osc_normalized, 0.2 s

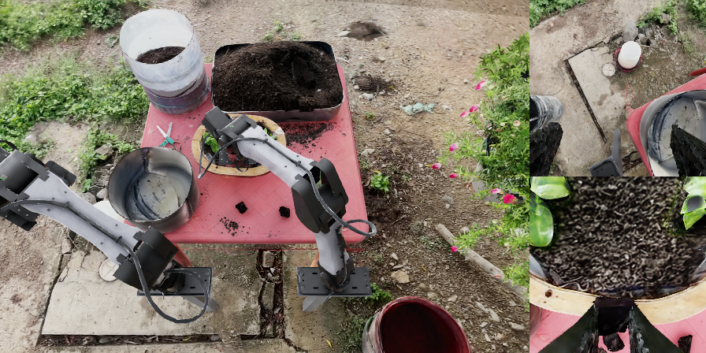R 334 47 140, 33 3 -94, 6 -100 -1, 24. L 128 466 312, 24 44 -87, 88 -48 0, 94. Camera -164 -36 962, 47 1 -88, 0 -100 -1

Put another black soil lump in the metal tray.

[0.185, -0.129, 0.219, 0.012, -0.102, -0.018, 0.56, 0.000, 0.000, 0.000, 0.000, 0.000, 0.000, -1.00]
